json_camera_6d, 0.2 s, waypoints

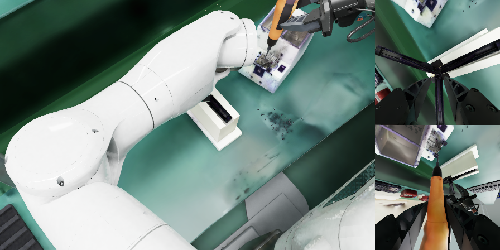R 203 -234 734, -82 15 55, -9 92 -38, 35. L 19 -118 815, -14 5 99, 9 100 -4, 37. Camera 860, 0 -39 -92
{"right": {"position": [0.203, -0.234, 0.734], "rotation": [0.566, 0.364, 0.740, -0.089, 0.919, -0.384], "gripper": 0.035}, "left": {"position": [0.019, -0.118, 0.815], "rotation": [0.986, -0.079, 0.143, 0.086, 0.995, -0.043], "gripper": 0.037}}

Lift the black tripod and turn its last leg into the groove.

{"right": {"position": [0.203, -0.235, 0.734], "rotation": [0.566, 0.364, 0.739, -0.090, 0.919, -0.384], "gripper": 0.000}, "left": {"position": [0.019, -0.115, 0.823], "rotation": [0.987, -0.075, 0.144, 0.083, 0.996, -0.046], "gripper": 0.038}}
